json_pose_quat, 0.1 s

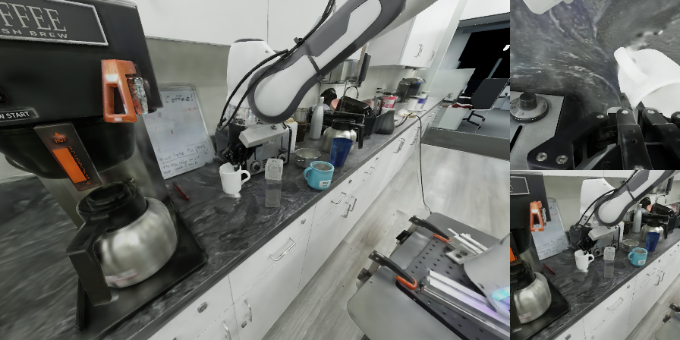R 582 380 103, 21 4 -98, -18 98 1, 7. Camera 130 583 368, 75 -45 -49, -52 -85 -2
{"arm": {"position": [0.582, 0.380, 0.103], "rotation": [0.106, -0.088, 0.990, 0.013], "gripper": 0.007}}

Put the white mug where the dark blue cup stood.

{"arm": {"position": [0.581, 0.356, 0.172], "rotation": [0.103, -0.088, 0.991, 0.008], "gripper": 0.000}}
